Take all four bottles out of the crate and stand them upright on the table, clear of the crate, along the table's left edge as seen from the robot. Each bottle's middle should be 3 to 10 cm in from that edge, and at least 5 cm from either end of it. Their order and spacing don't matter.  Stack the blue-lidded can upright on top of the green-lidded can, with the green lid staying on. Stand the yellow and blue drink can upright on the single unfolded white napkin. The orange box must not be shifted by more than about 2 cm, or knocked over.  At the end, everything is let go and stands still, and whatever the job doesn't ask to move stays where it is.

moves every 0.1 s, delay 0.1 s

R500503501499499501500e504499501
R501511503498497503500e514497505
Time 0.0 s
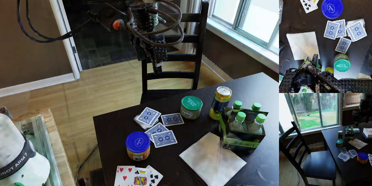C541 R504575360513599498454508589087e396473307

R502523506495493507500e529495512
R503537509492488511500e547494520
R506550512489484514500e565495530
R507563512486481518500e580499540
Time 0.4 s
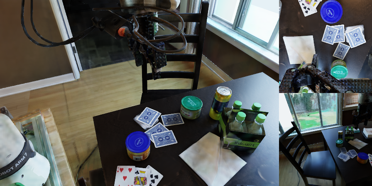C541 R502580360509600495450508586087e400472308

R507573511484479520500e590507550
R506581507482477522500e593516559
R505586503481476522500e592526565
R503587498480476522500e586536568
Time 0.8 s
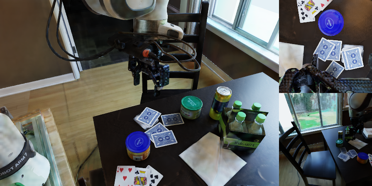C541 R500603363491598480430508571087e423473322

R501583494480477521500e576543568
R500576491481479519500e563547564
R501565489483482516500e550546556
R502550489486485512500e536540545
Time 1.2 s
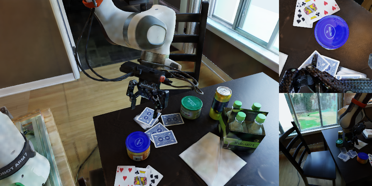C541 R497629362478589460415503552087e444483339

R505532491490489508500e523529531
R508514494494493505500e512517518
R510501496496496502500
R510494497497497501500
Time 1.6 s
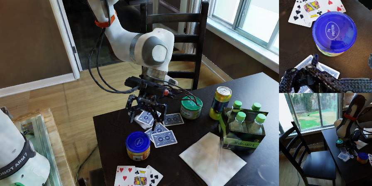C541 R496641359475583450410499544087e452492349

R508492498498498500500
R506493498
R505494498
R504495498
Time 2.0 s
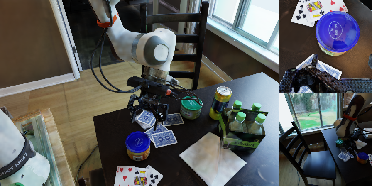C541 R497641359475583450410499543087e452492349

R502497499
R501498499
hold
hold
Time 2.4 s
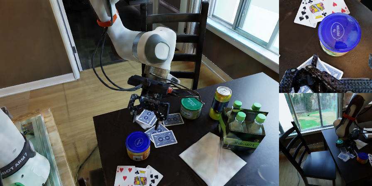C541 R498640359476582448409500542087e452493350

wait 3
R503509502502499498500
R507519503504498496500
R504528498504498496500
R499536492503499497500
R493536485501500499500
R490534482
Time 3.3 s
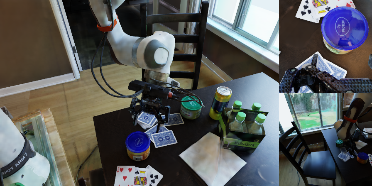C541 R499645358479584449408501540087e453494351

R490527482500501500500
R490521482
R491515483
R490512483
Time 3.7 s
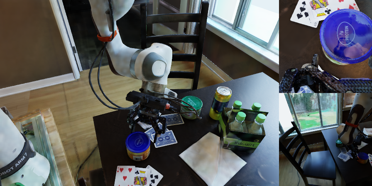C541 R496651352478582448408500539087e456497352

R489510483501503499500
R488508483500503500500
R490506487500503500500
R492505491501503499500
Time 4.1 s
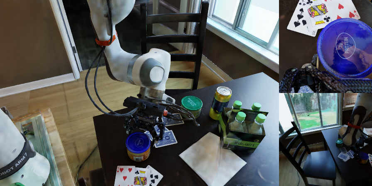C541 R493653347476581447408499540087e456497352

R494504495501503499500
R496504497501502498500
R497504498502502498460
R497503499502502498460
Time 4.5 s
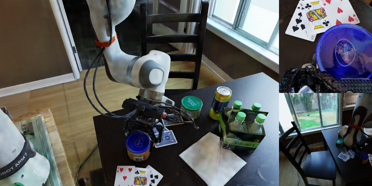C541 R492653346475581446408499540087e456497352

R497503499502502498460
R497503499502502498460
R497504499502502498460
R497504499
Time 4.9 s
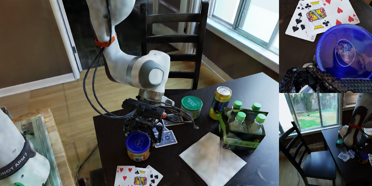C541 R492653345476581447409499541085e456497351

R497504499
R497504499
R497504499
R493495495498501502490
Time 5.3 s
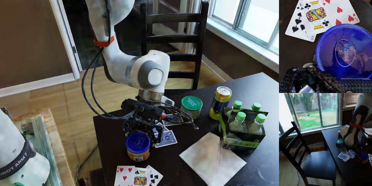C541 R492653345476582448409500541085e456496351

R490486491496502503490
R493477494497501502490
R498468500
R505463507501500500490
R509462511502500499490
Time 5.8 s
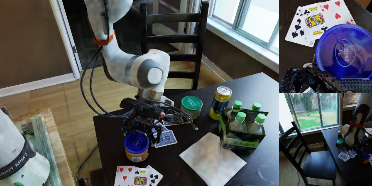C541 R492650344475581447409500542085e455495349

R505470508
R500479505
R497487501
R495491500
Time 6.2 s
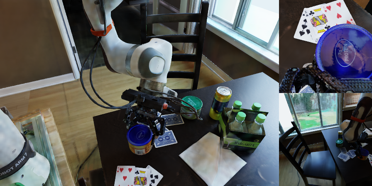C541 R494644347477583449410501543085e452490346

R496493500499499503490
R497493501
R499494502
R500496503
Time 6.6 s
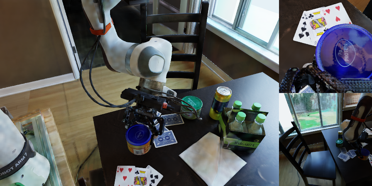C541 R493642346476582448409500542085e451490346

R500498502
hold
R500502501
R500502501
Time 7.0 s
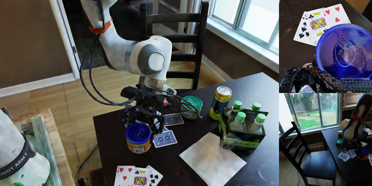C541 R493641346476582448409500542085e451489345

R500502501
R500502501
R501502501
R501502501
R501502501
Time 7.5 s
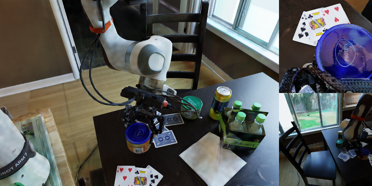C541 R493641346475582448409499542085e451489345

R501502501
hold
hold
hold
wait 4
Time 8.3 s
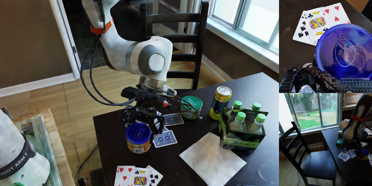C541 R493642347475582448409499542085e451490346

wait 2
R508496510500493500490
R516492521500486500490
R524488531500480499490
R529486535499476499490
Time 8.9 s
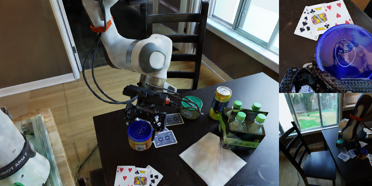C541 R495641350478582448407498536085e451490346

R524489527498480499490
R525490527498480499490
R527490527497478499490
R523492522497482499490
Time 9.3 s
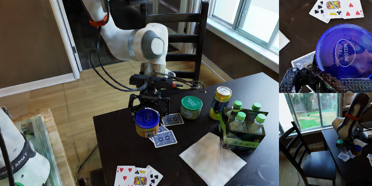C541 R502637360489583445401498517085e449490349

R525491525498480498490
R527490529498478498490
R524491524498481499490
R523491525498482499490
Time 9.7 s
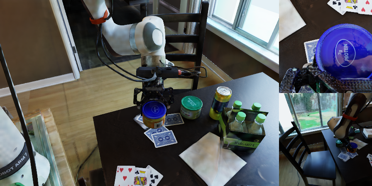C541 R508635369500583444400499498085e449491351

R522492523498483499490
R522492521498484498490
R519493518498486498490
R516494516498487498490
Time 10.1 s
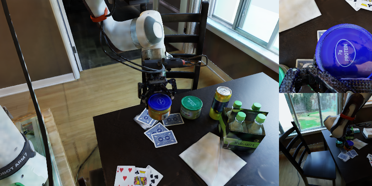C541 R514632376509583445402499483085e448492353

R514495513498489498490
R512496512498490498490
R511497511498491499490
R510497510499492499490
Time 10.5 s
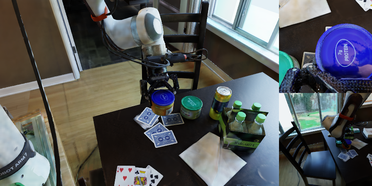C541 R516631379513583446403499475085e448492354

R510497510499492498490
R510497509499492498490
R509497508499493498490
R507499506499495498490
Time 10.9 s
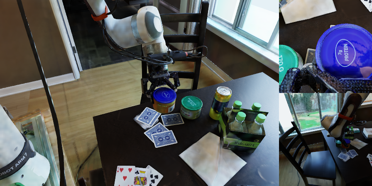C541 R518630381516583446405498469085e448493354

R505499505499496498490
R505500504499497498490
R504500503499497498490
R504500503499497498490
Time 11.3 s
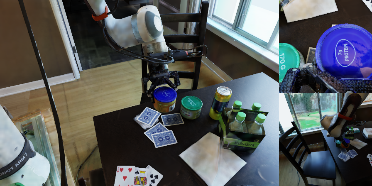C541 R519630382517583446405498468085e448493354

R503500502499497498490
R503500502
R502500501
R502500500
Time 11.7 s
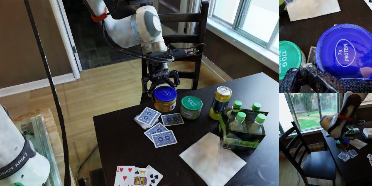C541 R519630383519582446406499465085e448493355

R502500499
hold
hold
hold
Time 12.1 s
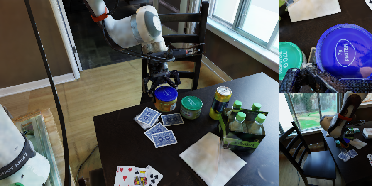C541 R520630383520582446406499465085e448493355

hold
hold
hold
hold
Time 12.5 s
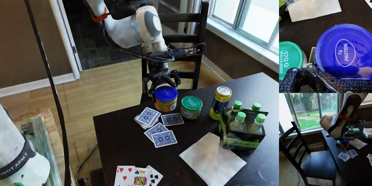C541 R520630383520582446406500465085e448493355

hold
R511499503
R522498506
R535498511
R543499514
R541501512
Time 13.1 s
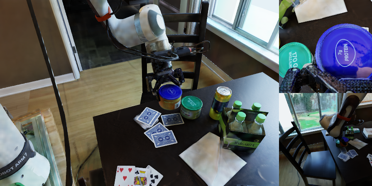C541 R524629384521582447406502465085e449494356

R542503512499500503490
R542505512499501504490
R539505513499501504490
R535509512499501505490
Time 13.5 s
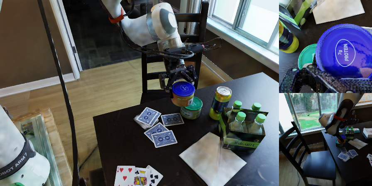C541 R539629389523582447407504464085e454501359

R529512511499501505490
R524513509499501505490
R516511507499501504490
R509511504499501504490
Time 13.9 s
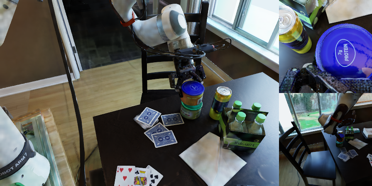C541 R548631392523581447407503464085e459508362

R503511502500502505490
R500511501500502505490
R500510500500501505490
R499509499500501504490
